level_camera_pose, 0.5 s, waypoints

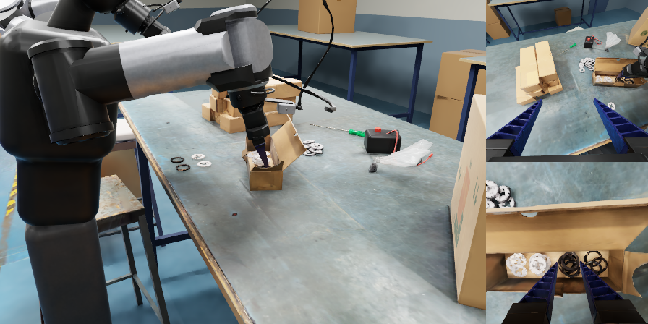R 57 397 990, 34 94 6, 4 5 -100, 45. L -167 180 1284, 80 59 11, 13 1 -99, 103. Camera 439, 0 38 93, 100 1 0
R514599498534594506504505400045 L458545571580559511513501401103

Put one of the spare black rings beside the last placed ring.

R514602497533594506503505400045
